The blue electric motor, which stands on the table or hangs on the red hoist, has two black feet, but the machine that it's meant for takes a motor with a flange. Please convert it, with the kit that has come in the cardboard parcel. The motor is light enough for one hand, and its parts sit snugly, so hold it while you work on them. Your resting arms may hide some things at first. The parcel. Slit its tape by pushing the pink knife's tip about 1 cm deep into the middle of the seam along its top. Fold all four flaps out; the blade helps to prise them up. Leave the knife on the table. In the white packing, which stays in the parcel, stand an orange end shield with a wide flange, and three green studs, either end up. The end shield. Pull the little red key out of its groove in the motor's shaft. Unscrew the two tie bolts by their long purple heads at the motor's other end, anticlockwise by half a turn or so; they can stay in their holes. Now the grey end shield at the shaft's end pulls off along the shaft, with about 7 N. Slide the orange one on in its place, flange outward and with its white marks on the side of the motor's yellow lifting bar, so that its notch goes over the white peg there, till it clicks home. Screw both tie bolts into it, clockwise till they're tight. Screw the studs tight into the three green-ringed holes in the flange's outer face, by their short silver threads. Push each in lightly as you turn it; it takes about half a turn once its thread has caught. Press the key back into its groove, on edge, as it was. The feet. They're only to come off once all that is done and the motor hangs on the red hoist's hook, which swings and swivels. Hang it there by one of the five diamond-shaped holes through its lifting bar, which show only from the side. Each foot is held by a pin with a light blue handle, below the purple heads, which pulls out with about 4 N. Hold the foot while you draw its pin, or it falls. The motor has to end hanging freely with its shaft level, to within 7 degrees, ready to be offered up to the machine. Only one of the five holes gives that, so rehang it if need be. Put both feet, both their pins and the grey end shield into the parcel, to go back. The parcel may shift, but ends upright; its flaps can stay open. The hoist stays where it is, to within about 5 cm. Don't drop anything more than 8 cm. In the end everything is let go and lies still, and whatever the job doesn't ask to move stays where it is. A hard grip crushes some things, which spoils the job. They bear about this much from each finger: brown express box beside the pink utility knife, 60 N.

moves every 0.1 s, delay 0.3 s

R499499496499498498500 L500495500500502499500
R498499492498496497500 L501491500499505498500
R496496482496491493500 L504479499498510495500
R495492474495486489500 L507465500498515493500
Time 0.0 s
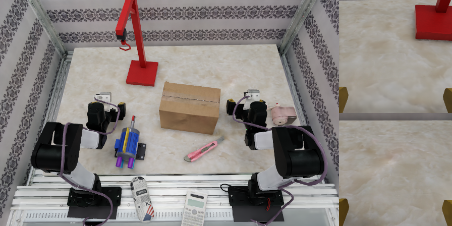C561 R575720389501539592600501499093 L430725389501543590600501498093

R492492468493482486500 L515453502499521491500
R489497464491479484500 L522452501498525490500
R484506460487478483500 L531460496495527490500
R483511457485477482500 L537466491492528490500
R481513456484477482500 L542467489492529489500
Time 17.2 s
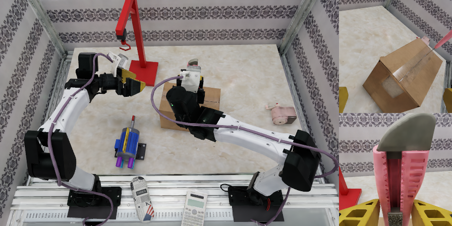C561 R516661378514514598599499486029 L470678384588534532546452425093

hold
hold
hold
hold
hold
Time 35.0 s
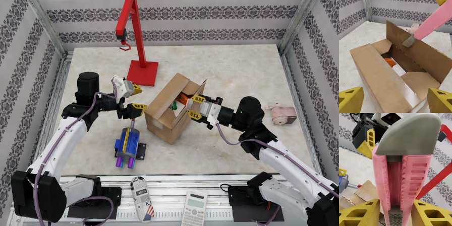C561 R512666352408504540531443576029 L475676362590530531532499405061

R500480500501500503490
R500480500502500504490
R500480500502500504490
R500480500502500504490
R500480500502500504490
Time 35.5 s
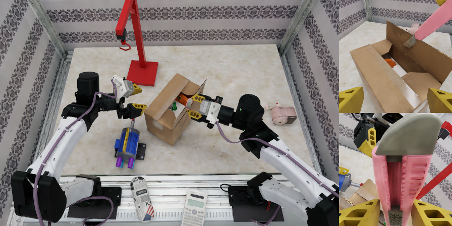C561 R512666352408507540530445578029 L475675362590530531532499405061

R500480500502500504490
R500480500503500504490
R500481500503501504490
R500483501504501504490
R500483501504501504490
R500484501505501504490
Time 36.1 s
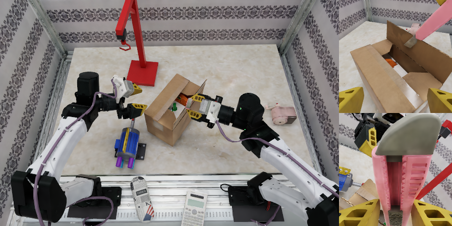C561 R512665352408508539529446579029 L475675362590530531532499405061

R500484501506501504490
R500485501506501503490
R500485501507501503490
R500485501507501503490
R500485501507501503490
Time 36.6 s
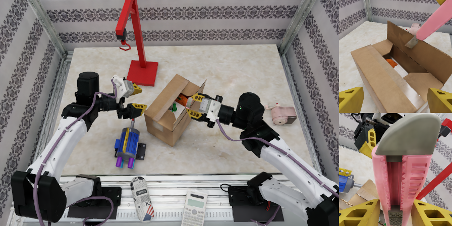C561 R512665352408509539530449581029 L475675362590530531532499405061

R500486501507501503490
R500486501506500503490
R501486501506500503490
R501486501506501503490
R501487501506500502490
R501488501506500502490
R501490501506501501490
R501491501505501501490
R501493501504501501490
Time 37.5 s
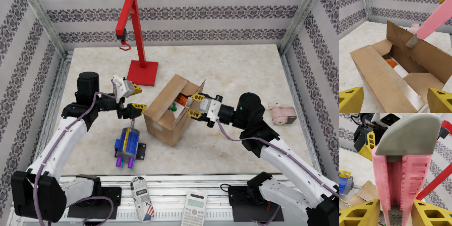C561 R511664352408507539530449580029 L475675362590530531532499405061

R501494501503501500490
R501496501
R501497501
hold
hold
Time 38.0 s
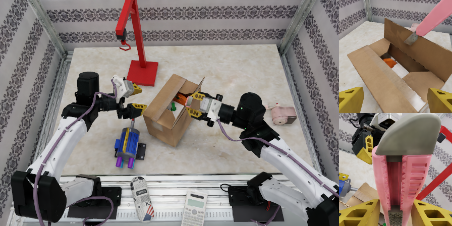C561 R511662352408505539531447579029 L475675362590530531532499405061

hold
R501502501
R501502501
R502502503496500501490
R502502505493500502490
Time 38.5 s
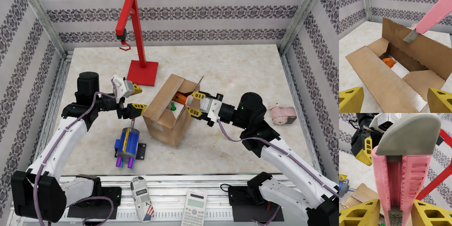C561 R511661352408504539531445578029 L475675362590530531532499405061

R503502508488499503490
R503502510484498504490
R503504513480497505490
R502509513477495504490
R501514513475495504490
R501517514474495504490
R501520514472495504490
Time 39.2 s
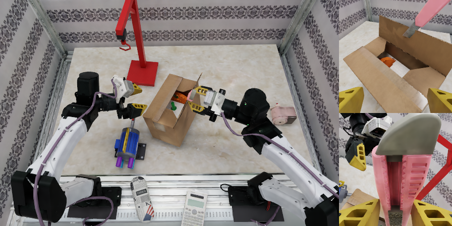C561 R513657354408502540534452581029 L475675362590530531533499405061

R501522515471495503490
R502524515469495503490
R502526515469495503490
R501528511472496502490
R500529510473496501490
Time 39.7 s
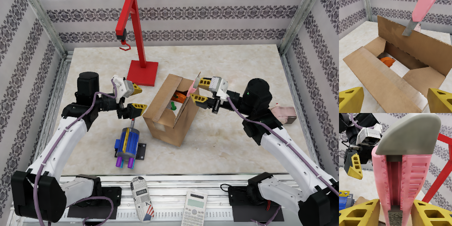C561 R514654359407501536534469589029 L475675362590530531533499405061

R500530511473496501490
R500530511472496501490
R500531511472496501490
R501532511472496501490
R500533509474496500490
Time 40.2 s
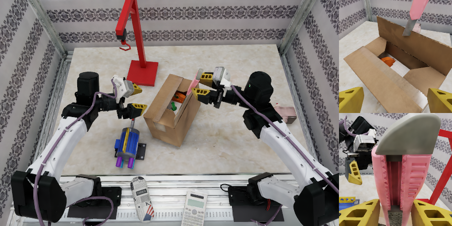C561 R515652362406500533533483593029 L475675362590530531533499405061

R499533506477497499490
R499533504479497498490
R499533504480497498490
R499533504480497498490
R498533504480497497490
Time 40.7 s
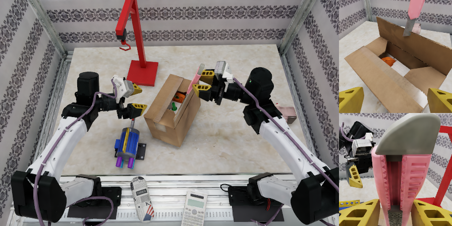C561 R516652364405500532532491594029 L475675362590530531533499405061

R498532503481498497490
R498529501484498497490
R499524500487499497490
R499519498490499498490
R500515497493499498490
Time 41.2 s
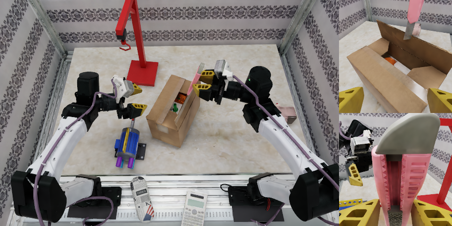C561 R516655366405502531531498595029 L475675362590530531533499405061

R500513497494499498490
R500513497494499498490
R500512497495499498490
R500512497495499499490
R500512498495499499490
R500511498495500499490
R500510498496500499490
R500508498496500499490
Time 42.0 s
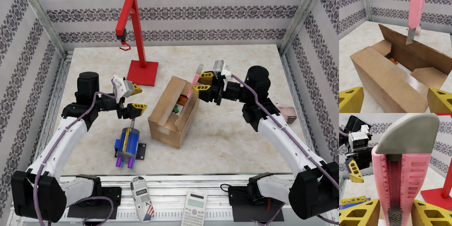C561 R516657366405505530531503595029 L475675362590530531533499405061

R500508499497500499490
R500507499497500499490
R500506499
R500505499
R500504500
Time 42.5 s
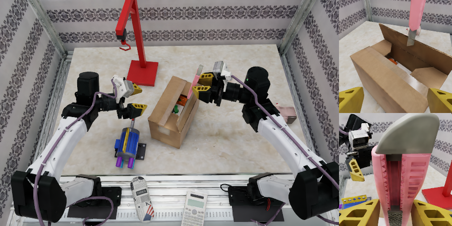C561 R516658366405505530530505595029 L475675362590530531533499405061

R500502500
hold
R500492503504501501490
R500489504506502501490
R500489504506502501490
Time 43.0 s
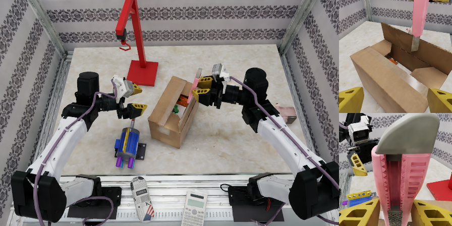C561 R516662365404509528529511595029 L475675362590530531533499405061

R500486504506502501490
R500483504506502501490
R500479504506502501490
R500475503506502501490
R500472503507501501490
R500470503508501502490
R500470502509501502490
R500471502510500502490
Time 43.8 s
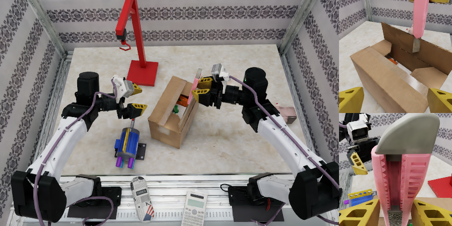C561 R516663365405511528530514594029 L475675362590530531533499405061

R500474502510500502490
R500476502509500502490
R500477502509500502490
R500477502510500503490
R500480502509500502490
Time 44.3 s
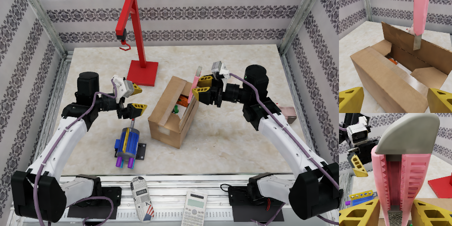C561 R516661365405512528530515594029 L475675362590530531533499405061

R500486501507501502490
R500488501507501502490
R500491501506501501490
R500494500504501501490
R501496500
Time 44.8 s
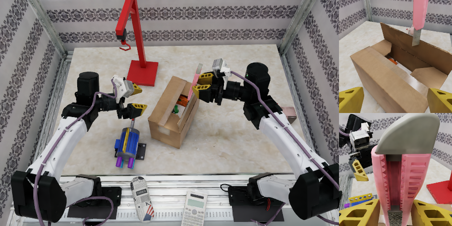C561 R516657365405509529530512595029 L475675362590530531533499405061

R501497500
R501497500
R501497500
R500498500
hold
hold
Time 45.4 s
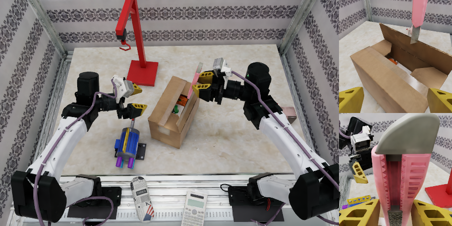C561 R516656365405508529530509595029 L475675362590530531533499405061

hold
hold
hold
hold
R500505501
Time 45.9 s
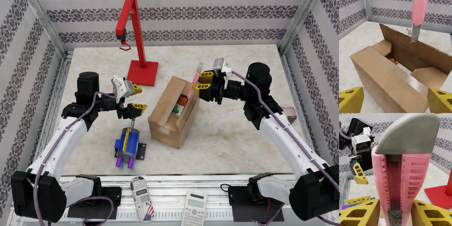C561 R516655365405507529530508595029 L475675362590530531533499405061

R501508502496500499490
R501509502496500499490
R501508502496500499490
R501504502496500499490
R501500502496500499490
R507494505495501498490
R514487509495502498490 L500499500499499501500
R523487517495504498490 L501496499497497502500
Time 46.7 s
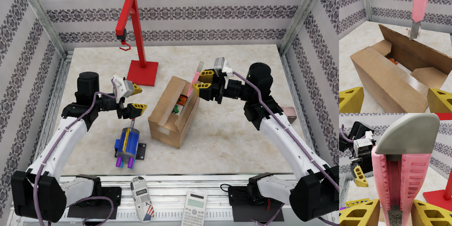C561 R516653365404505529529505595029 L475675362590530531533499405061

R532495526493505498490 L503494498495494503500
R530505525491503498490 L503494497494493503500
R528512527490501498490 L504494495492490504500
R526512527491500499490 L504492493491488504500
R527510529492500499490 L505489491490486505500
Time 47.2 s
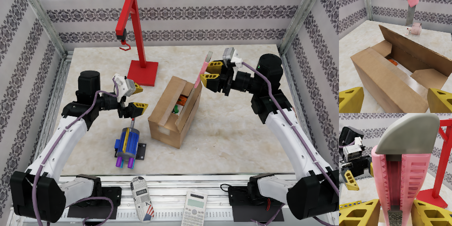C561 R523647371407506537537505593029 L476674362589532532534499406061

R520507520494498500490 L502492494492487504500
R520507520494498500490 L504495493491485504500
R521507522494498500490 L507499492489484505500
R524507526494499500490 L510498490489484505500
R522508523494499500490 L514496489488480506493
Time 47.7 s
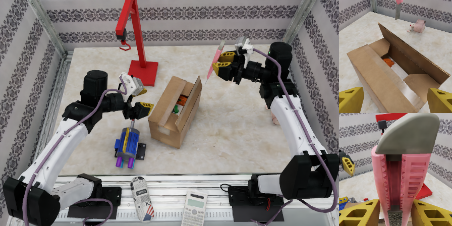C561 R534650383410511542543511590029 L480671359584540537543493410061

R519509517494499501490 L517498487486476507493
R511506509495498501490 L521503486485474508491
R506505503495497502490 L521509490484471509494
R503503499496496502490 L518519496483469511492
R502503499496496502490 L517523498482468512495
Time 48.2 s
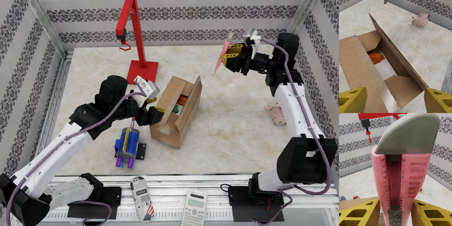C561 R542652393412513545547512588029 L491670351576552540554486417053

R503503499496496501490 L512523502484468512500
R503503500496497501490 L510522504485469511500
R502504500496498501490 L505523509487472510500
R501504498497498501490 L503525511489475509500
R500502499 L500526514492480507500
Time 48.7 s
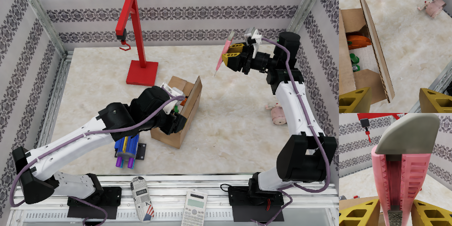C561 R542652393411513544546513588029 L505675344557570543574479436045

L499525514495485505500
L498520513498490504500
L499515513500493502500
L500513513501494501500
L501513513502495501500
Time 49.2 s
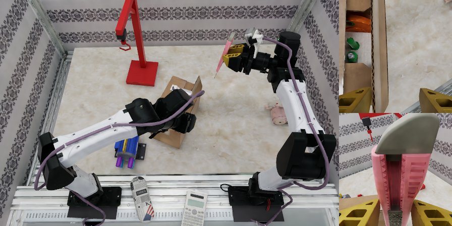C561 R543653393410514542543517589029 L509684346541580544587480456045

L502514513502496501500
L501515514502496501500
L500516514502496501500
L500517514502496501500
L499517512501496502500
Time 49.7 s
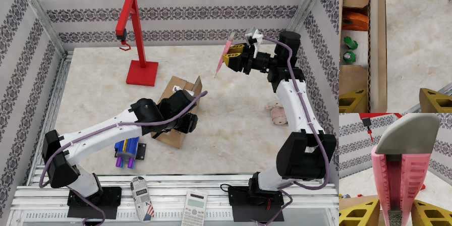C561 R543653393410513541543517589029 L511686347539581543588480457045

L498515511501496502500
L497513510501496502500
L496511509502496501500
L496510509502496501500
L496510509502497501500
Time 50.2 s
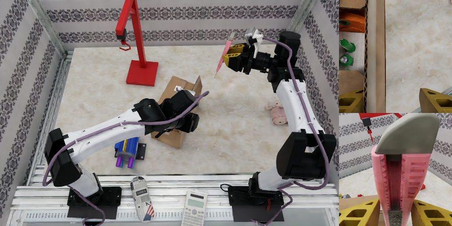C561 R543653393410513541543517589029 L512688349539581544588480458045

L496508508501497501500
L498505506
L499503503
L499502501
hold
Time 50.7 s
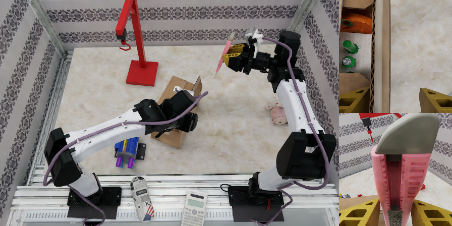C561 R543653393410513541543517589029 L511690351538581545589481459045

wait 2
L500501499500500501493
L500501499500500501493
L500501499500500501486
L500500499500500500486
L500499499500500500486
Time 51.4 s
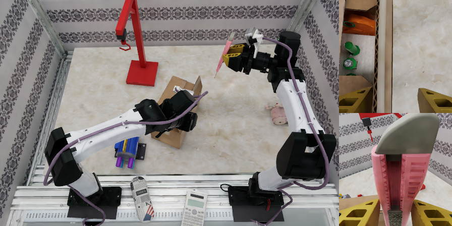C561 R543653393410513541543517589029 L511691351537580546590481460040

L500499499500500500486
L500499498500500500487
L500500498500501500492
hold
hold
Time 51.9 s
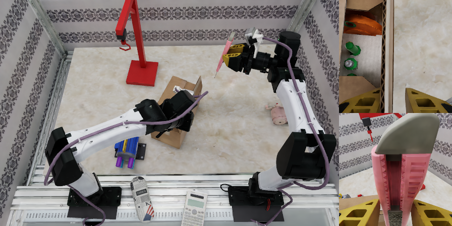C561 R543653393410513541543517589029 L511691352537580547590482461014

hold
hold
hold
L500499499499501500495
L501498499500500500495
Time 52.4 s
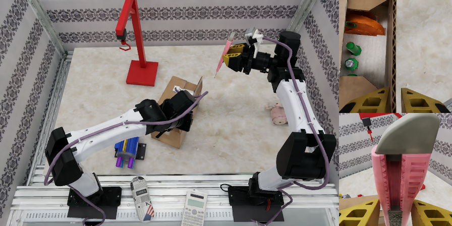C561 R543653393410513541543517589029 L511691352536580547590482461008

L501498499
L502498499
L501498500
L501498500
L500497500500503500500
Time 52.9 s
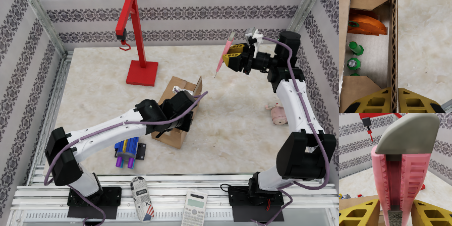C561 R543653393410513541543517589029 L510692352536581547591482462003

L499497501500505500500
L496496501501512501500
L494495501502518503500
L492495502503524504500
L492495500504527504500
L493495499504529503500
L495495498504531503500
L498495497504532502500
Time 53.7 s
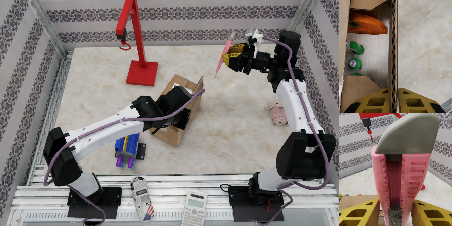C561 R543653393410513542543516589029 L508692354538582544586486452003

L499495495505533502500
L501495494505534501500
L501495494505535501500
L502495494505535501500
L503495494505536501500
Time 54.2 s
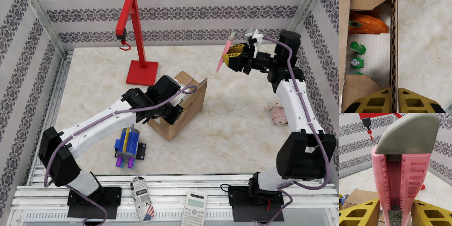C561 R543653393410513542543516589029 L503692358543583536572492431003

L504495495506536501500
L505495497505536500500
L507495497505535499500
L508495496504536499500
L510495494504536498500
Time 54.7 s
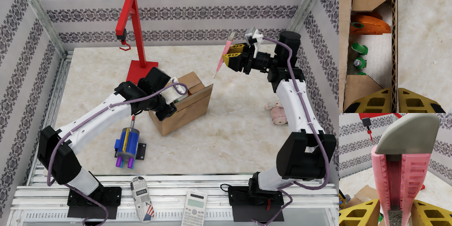C561 R543653393410513542543516589029 L499692361549583527549499413003

L511496492503536498500
L511496488501530497500
L511497487500529496500
L510497487500529496500
L510498488499527496500
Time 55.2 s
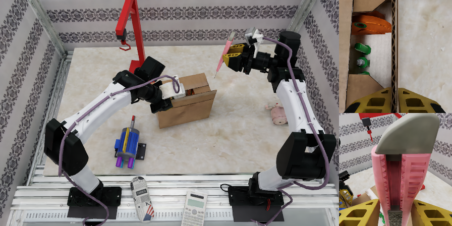C561 R543653393410513542543516589029 L497692366552584518522507403003

L510498488499524496500
L510498485498519496500
L510498483497515496500
L510498482495512496500
L510498482495511496500
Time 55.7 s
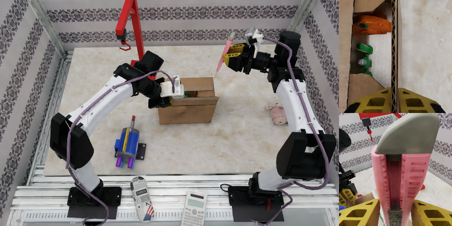C561 R543653393410513542543516589029 L497692368554584511502512401003

L510498483494510496500
L509498484495509496500
L509497485495507496500
L507497488495505496500
L507497490496503496500
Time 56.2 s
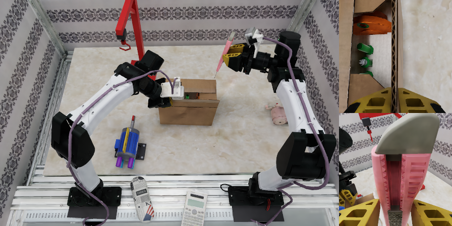C561 R543653393410513542543516589029 L498692368554583508495513401003

L506498492496502496500
L505498495497501497500
L503498497
L502498500
L501498502
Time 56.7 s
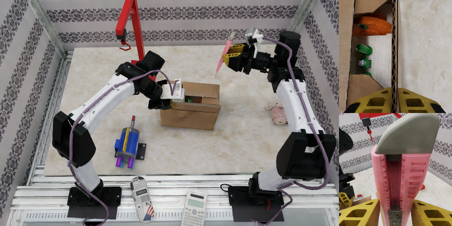C561 R543653393410513542543516589029 L499692364556583502490509401003

L500498503
L501498503
L500498502
L500499502
L500498503
L501499502
L500499502
L500498502
L500499503
L500499503
L500499503
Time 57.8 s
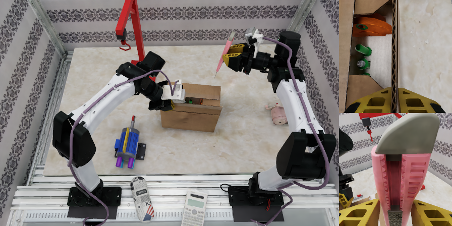C561 R543653393410513542543516589029 L500692363557582500489507401003

L500499502505499499500
L500499501509499499500
L500500499516499498500
L500500498522499498500
L499500497526498498500
L498500498527498499500
L497500501528497499500
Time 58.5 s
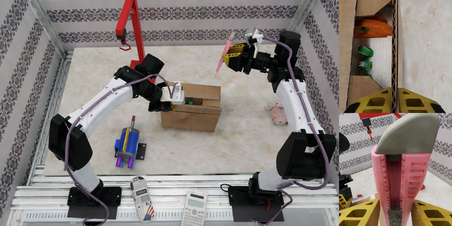C561 R543653393410513542543516589029 L500692363560580505490514402003

L496501503529496500500
L496501505530496500500
L495501506531496500500
L495502507531495500500
L495502507531495500500
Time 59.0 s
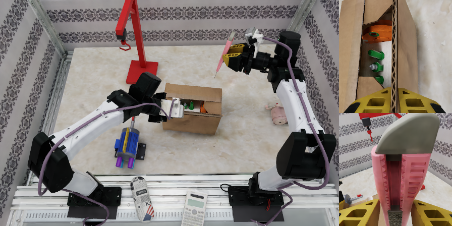C561 R543653393410513542543516589029 L501692358564572526490542410003

L495502507531495500500
L495502507531495499500
L495503508531495499500
L495503508531494499500
L495503508530494499500
